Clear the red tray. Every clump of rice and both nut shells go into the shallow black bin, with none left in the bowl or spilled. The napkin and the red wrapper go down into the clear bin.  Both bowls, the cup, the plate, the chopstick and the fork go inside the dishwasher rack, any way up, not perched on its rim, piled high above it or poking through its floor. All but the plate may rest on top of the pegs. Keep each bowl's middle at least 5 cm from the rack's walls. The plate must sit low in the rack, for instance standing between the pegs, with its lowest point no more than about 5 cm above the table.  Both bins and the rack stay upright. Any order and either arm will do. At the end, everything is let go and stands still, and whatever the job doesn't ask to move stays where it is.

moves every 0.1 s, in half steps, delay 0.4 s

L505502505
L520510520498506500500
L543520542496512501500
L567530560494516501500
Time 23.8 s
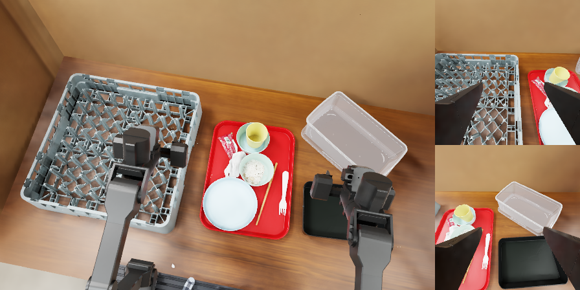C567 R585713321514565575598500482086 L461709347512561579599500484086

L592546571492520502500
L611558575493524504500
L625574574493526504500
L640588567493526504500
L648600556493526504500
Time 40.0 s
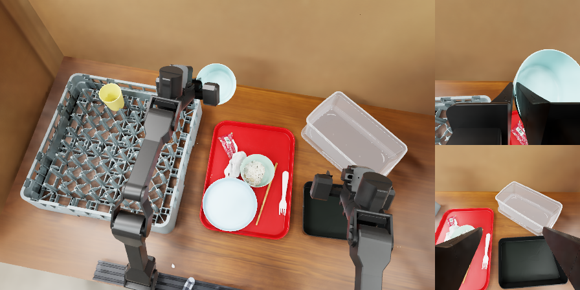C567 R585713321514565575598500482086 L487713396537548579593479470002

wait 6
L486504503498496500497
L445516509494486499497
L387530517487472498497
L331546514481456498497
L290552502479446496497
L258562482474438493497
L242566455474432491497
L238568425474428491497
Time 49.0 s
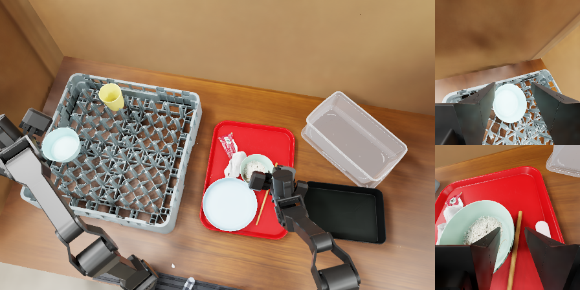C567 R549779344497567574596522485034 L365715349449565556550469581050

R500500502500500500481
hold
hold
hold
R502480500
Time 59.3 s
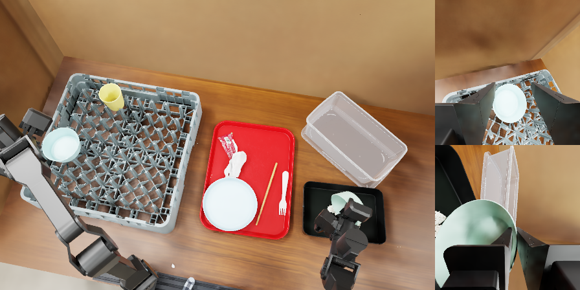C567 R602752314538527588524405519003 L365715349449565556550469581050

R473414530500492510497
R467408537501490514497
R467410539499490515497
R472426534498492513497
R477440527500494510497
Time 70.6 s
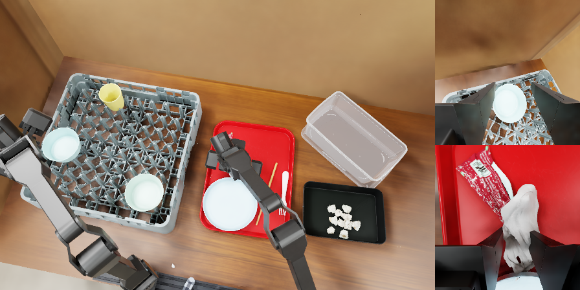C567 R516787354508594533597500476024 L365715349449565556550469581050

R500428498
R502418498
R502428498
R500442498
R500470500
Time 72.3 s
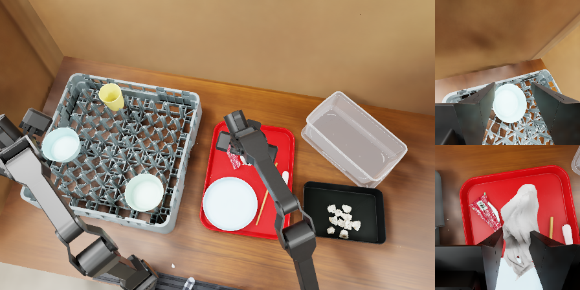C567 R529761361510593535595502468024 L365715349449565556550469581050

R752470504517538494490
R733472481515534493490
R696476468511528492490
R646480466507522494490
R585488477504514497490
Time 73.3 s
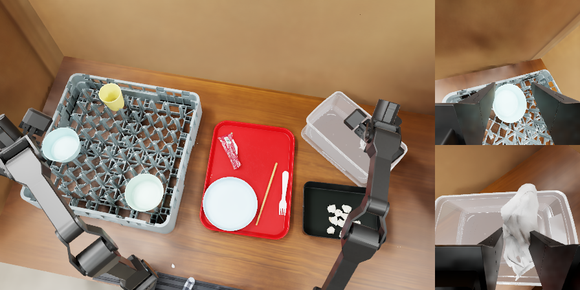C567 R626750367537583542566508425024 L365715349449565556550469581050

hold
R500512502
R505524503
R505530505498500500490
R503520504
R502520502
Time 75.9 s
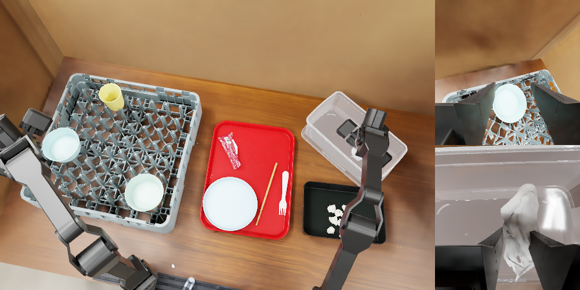C567 R628775368533589532566503425024 L365715349449565556550469581050

R498524500494500501490
R500522500
R502512500498500500540
R500504500500500500540
R500502500500500500540
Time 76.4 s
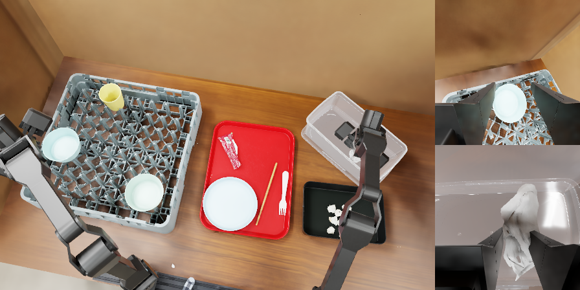C567 R627781368532590529566501425024 L365715349449565556550469581050

R500502500500500500523
hold
hold
R500474500504500499500
R498452498507500496500
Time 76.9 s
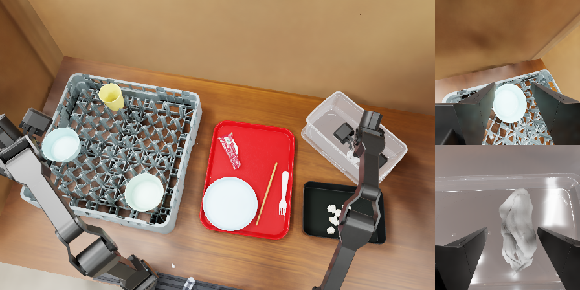C567 R627783368531591528566500425071 L365715349449565556550469581050

R500424500513500495500
R498412500515498495500
R484410503515496495511
R473410510517492492511
R449416519517484492500
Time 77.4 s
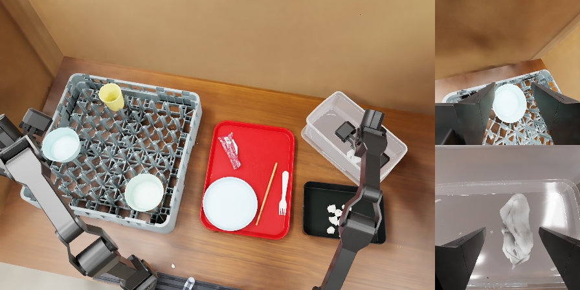C567 R627777368533589531566502425075 L365715349449565556550469581050

R435418521519480492500
R427422523519478492500
R425426523517478492500
R439438521513482493500
R452448516511484494500
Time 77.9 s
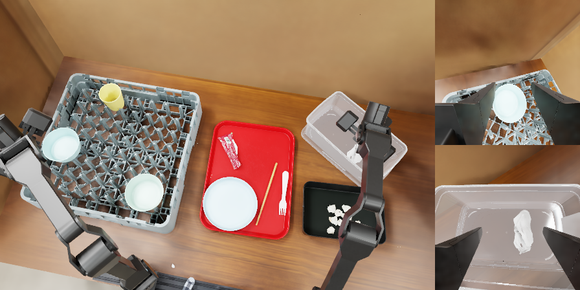C567 R621755371535582546571508430086 L365715349449565556550469581050

R475472509505492497500
R493490504
hold
hold
hold
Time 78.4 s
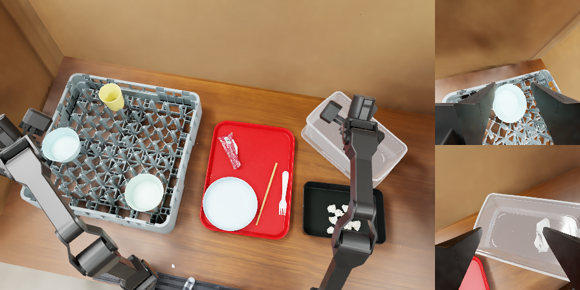C567 R606740376530574560582512444086 L365715349449565556550469581050

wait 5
R475512507498492500500
R407538523493472497500
R317576533485448495500
R242606526480426494500
R204622499478416492500
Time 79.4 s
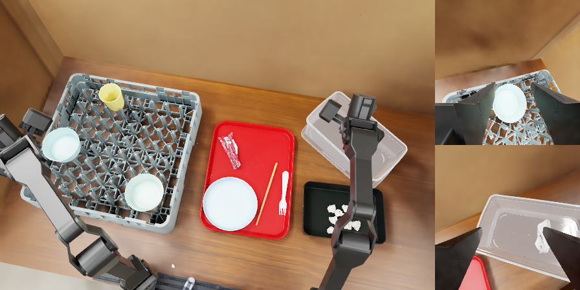C567 R605739377530574561583512445086 L365715349449565556550469581050

R199626463478412490500
R228614437482418489500
R285590427486434491500
R373556446493460493500
R450522475498484498500
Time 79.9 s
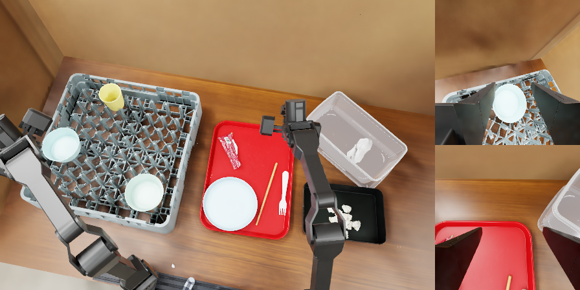C567 R551761380500582558600503495086 L365715349449565556550469581050

R495504497
hold
hold
hold
hold
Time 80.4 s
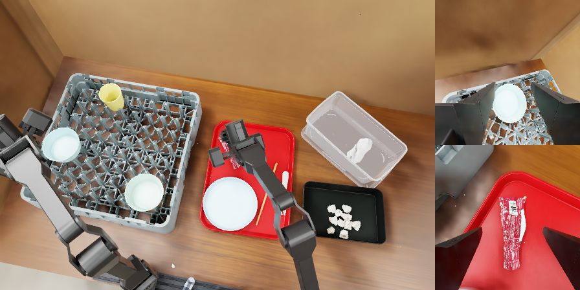C567 R514777367483587547594500534086 L365715349449565556550469581050

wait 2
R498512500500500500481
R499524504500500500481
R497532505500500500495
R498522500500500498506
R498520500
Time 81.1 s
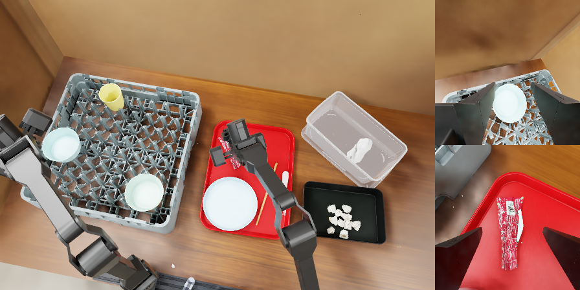C567 R514777368483586547594500534079 L365715349449565556550469581050

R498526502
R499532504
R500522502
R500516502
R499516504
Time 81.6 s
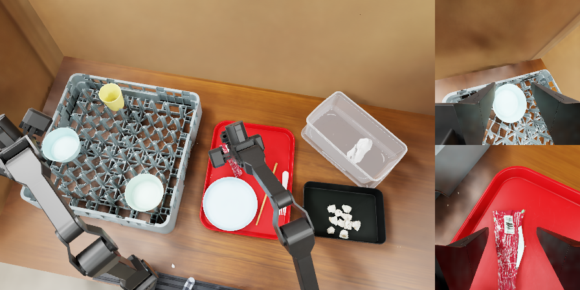C567 R513783368483586547594500534068 L365715349449565556550469581050

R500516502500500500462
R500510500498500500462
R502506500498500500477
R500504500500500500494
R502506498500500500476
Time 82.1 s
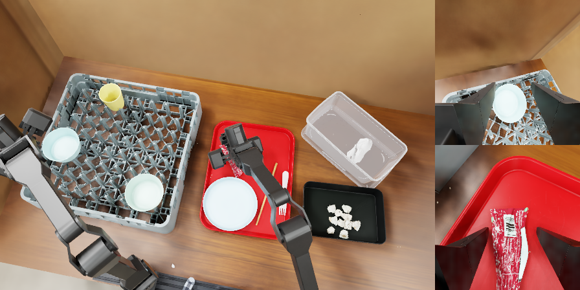C567 R513788369483586547594500534060 L365715349449565556550469581050

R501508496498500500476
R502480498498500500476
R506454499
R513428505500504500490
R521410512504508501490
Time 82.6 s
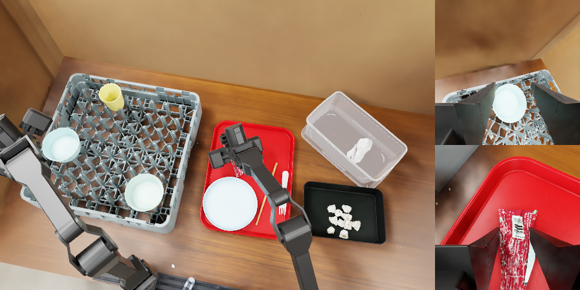C567 R513788369483586548594500534036 L365715349449565556550469581050

R531402514502512502490
R540400516502514502490
R536412515502514502490
R529428514502512502490
R514462507
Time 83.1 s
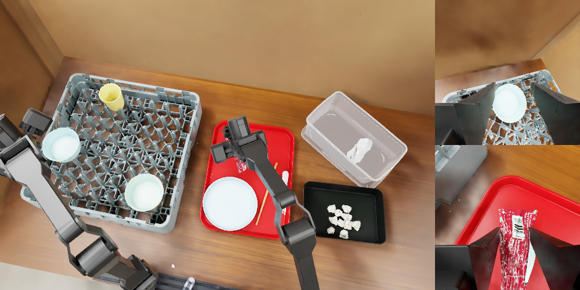C567 R516774370484587547595500531036 L365715349449565556550469581050

R504486501
hold
hold
R498494502
R498496502
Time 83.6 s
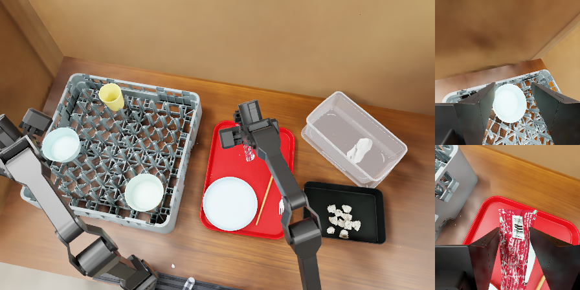C567 R523758373488586550597500522036 L365715349449565556550469581050

hold
hold
hold
R524498509500508500490
R591496528502530502490
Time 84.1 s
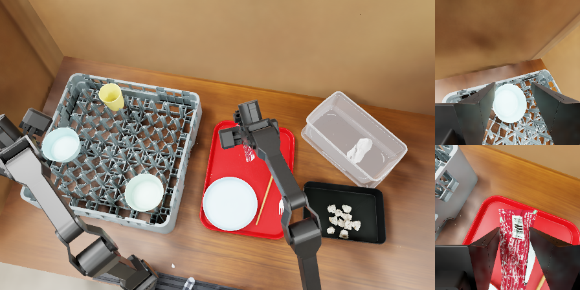C567 R523758373488586550597500522036 L365715349449565556550469581050

R681488549507560505490
R761486549509584506490
R804478528512596508490
R809478496514598507490
R786480470515592505490
R728484458515574503490
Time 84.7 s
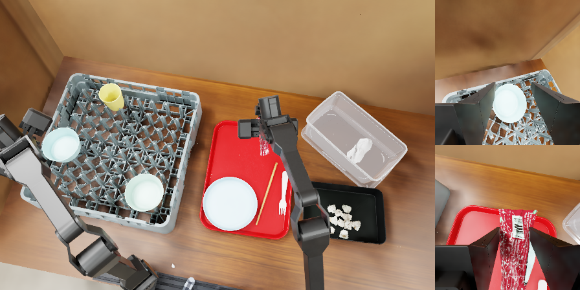C567 R547757380501584554600502495036 L365715349449565556550469581050

R640488465508546500490
R556496483502518500490
R506496499
R496502501
hold
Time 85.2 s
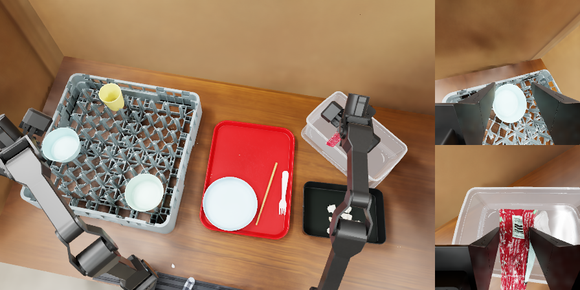C567 R614752377538579548570510429036 L365715349449565556550469581050

hold
hold
hold
hold
R500510502
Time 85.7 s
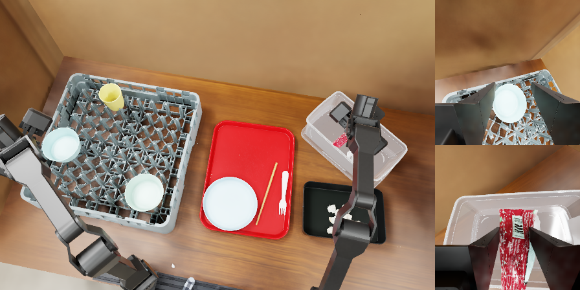C567 R617751376540578547567510426036 L365715349449565556550469581050

R500524502498498500490
R502532500
R502532500496496501490
R504532499
R502530502496496499490
R500520500
R500520500
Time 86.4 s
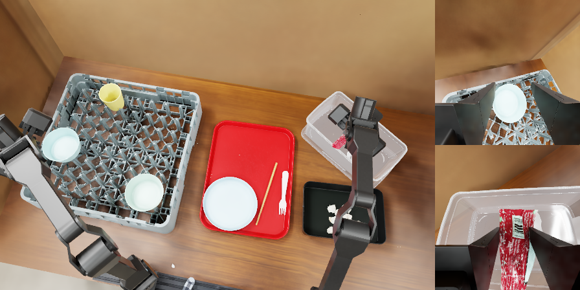C567 R617756376540579547568509427036 L365715349449565556550469581050

R500528500496500501490
R500536500494500501490
R502522500
R500522500496500501490
R500528500494500501490
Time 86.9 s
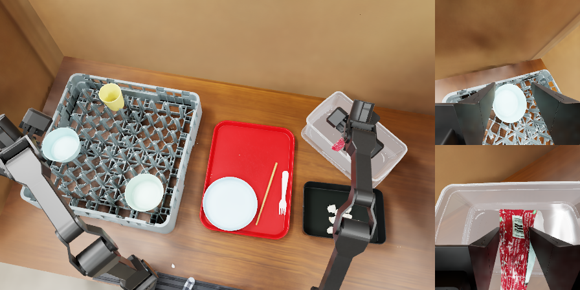C567 R618761376539580546570508429036 L365715349449565556550469581050

R502534498492502502490
R500524498
R502522500496500501490
R500528500494500501490
R502534498494500501490
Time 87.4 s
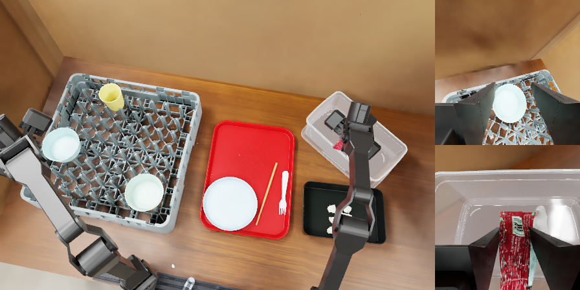C567 R618767376538582543569506428036 L365715349449565556550469581050

R500522498
R502524498494500501490
R500530500494500501490
R500534500494500501490
R498524498
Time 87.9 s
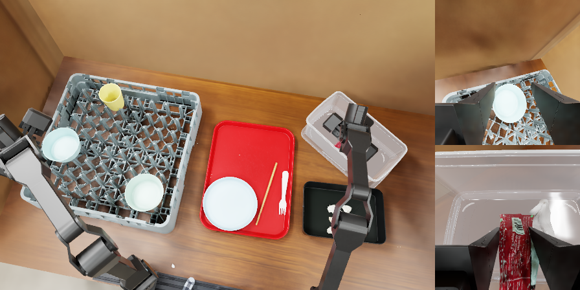C567 R618773376537584540569504428036 L365715349449565556550469581050

R498522500495500503490
R500526500495500503490
R500520500
R502510498498500500531
R502502498500500500531
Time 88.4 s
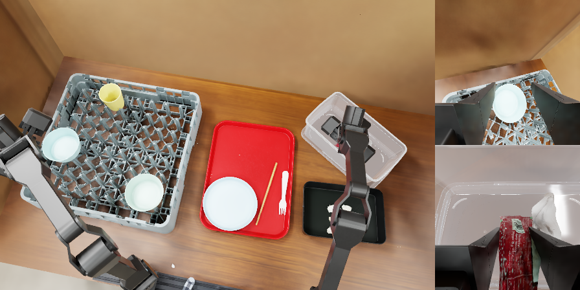C567 R618779376537586537569501428036 L365715349449565556550469581050

R500502500500500498526
R500502500500500500505
R500472500504500499500
R500444498510500498500
R502420498516500497500
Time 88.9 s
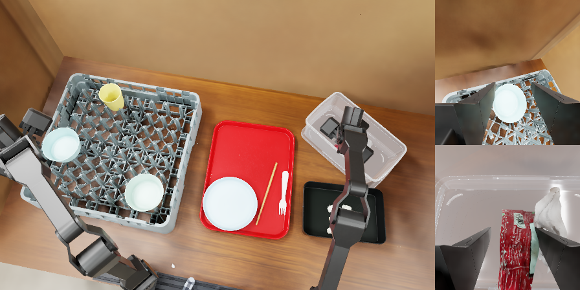C567 R618782376536587535569501428064 L365715349449565556550469581050

R505408497517502494500
R530410488511506496520
R551412479508510498520
R560432474504514499509
R554450477502512500500
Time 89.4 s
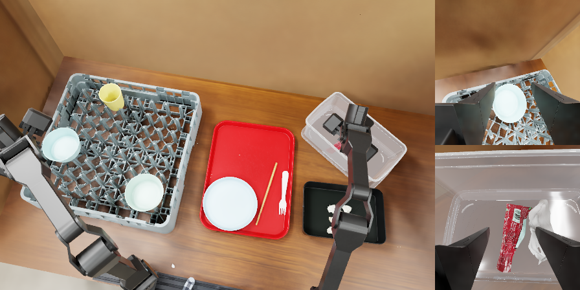C567 R618771376537583541569505428065 L365715349449565556550469581050

R526476489
R509492496
hold
hold
hold
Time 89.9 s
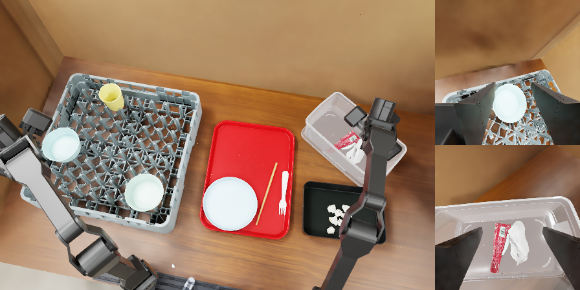C567 R630753371542580542563507423085 L365715349449565556550469581050

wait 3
L505504505498502500500
L518508519498506498500
L538518537495512495500
L562526555494518493500
L583532569493522493500
L606540578490526492500
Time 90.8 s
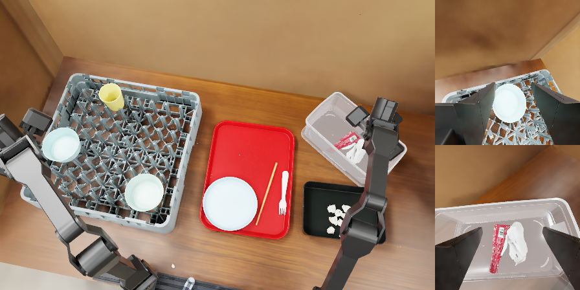C567 R630753371542581542563507423085 L365716350449565556550469581050

L629548584488532490500
L651552581486536491500
L673558577482538493500
L691562565480540494500
L706564550481544496500
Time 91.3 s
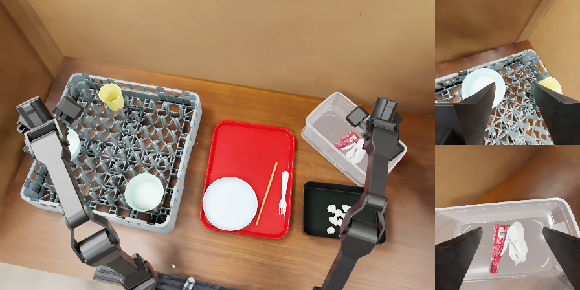C567 R630753371542581542563507422085 L385723366465572560563471572050

L719566531479546496500
L727568511477546499500
L730568488478546500500
L727568464478546502500
L723568440479548506500
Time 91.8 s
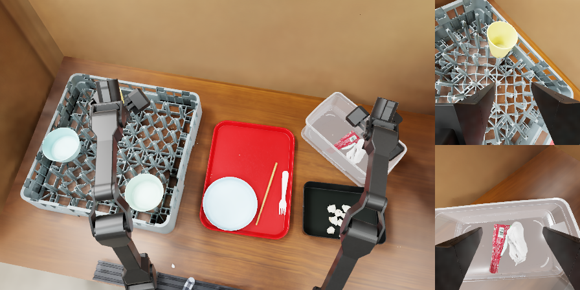C567 R630753371542581542563507422085 L432738382490582556583477550050

L709564423481546508500
L693562406482544510500
L678558392484542511500
L656554386486540511500
L636550385488538511500
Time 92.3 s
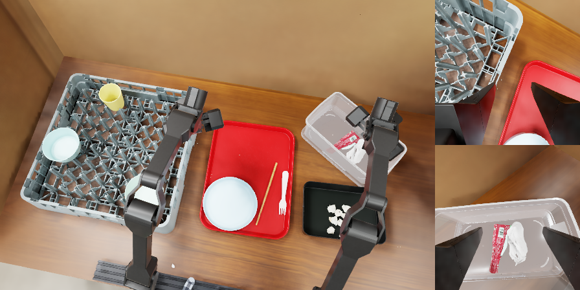C567 R630753371542581542563507422085 L488755374508592539598485516050

L612546387488534511500
L591540394490530512500
L573534406494524511500
L554528424496518509500
L537518443497514505500
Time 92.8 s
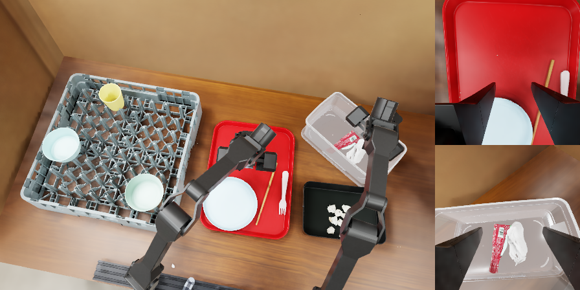C567 R630753371542581542563507422085 L528769347510597523598494482050

L518510470498508502500
L506506489
hold
hold
hold
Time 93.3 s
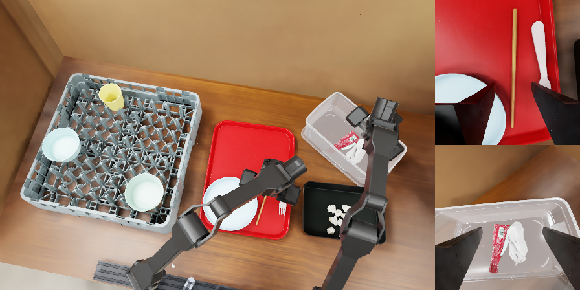C567 R630753371542581542563507422085 L543776327506598517594500465050

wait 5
L500512500500500500470
L500524502500500500470
L500528502500500500485
L498528502500502500506
L500530502
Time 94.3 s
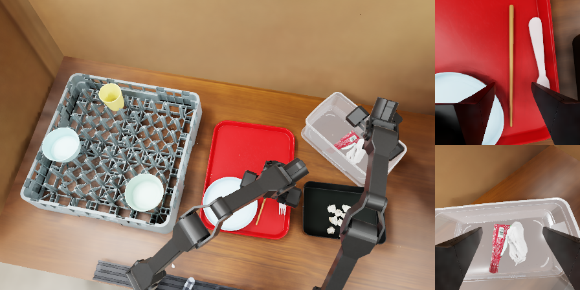C567 R630753371542581542563507422085 L544777327506598517593500464043

L499530504
L500524502498500500494
L500518502498500500494
L500514500
L500512500
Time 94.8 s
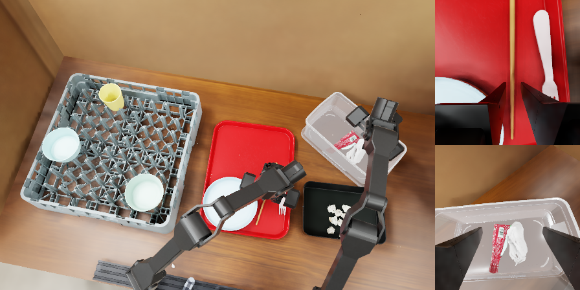C567 R630753371542581542563507422085 L544783327507598517593500464020

L500508500
L500504500
L500502500500500500485
L498504500500500502485
L500502500500500500495
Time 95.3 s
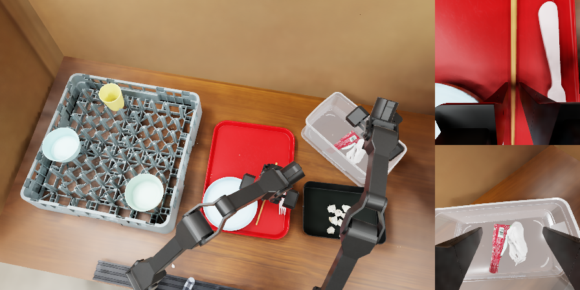C567 R630753371542581542563507422085 L544787328506598517593500464014

hold
L500478498
L498452498
L489434508502500500496
L481428518504500497496
L461428539507498494496
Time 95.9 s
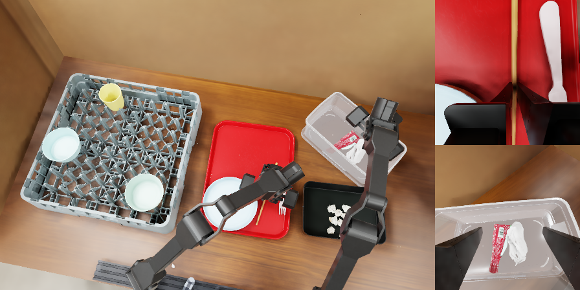C567 R630753371542581542563507422085 L544787328506598517593500464004

L443432552509496494496
L435434560509496494496
L433436561509498494496
L431436561509498494496
L433436561511496494496
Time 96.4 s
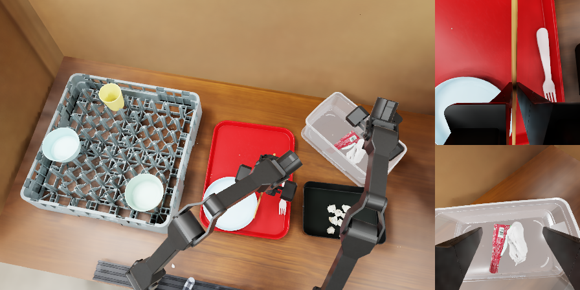C567 R630753371542581542563507422085 L538772332508598519594499465004

L435436560511496494496
L436436558509498494496
L445444550509498496496
L457454537507498496496
L478476521
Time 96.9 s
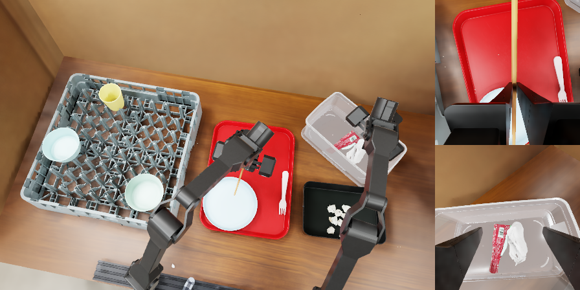C567 R630753371542581542563507422085 L521756348512595527594497467004

L493490507
L500498500
hold
hold
hold
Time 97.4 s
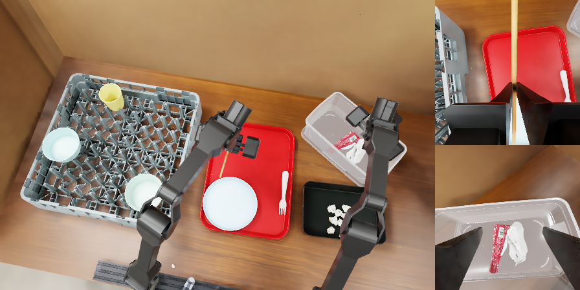C567 R630753371542581542563507422085 L511745358514593533595496469004

hold
L491500506
L466504521498498502496
L428512539495496507496
L392518553496494509496
L363524557494494509496
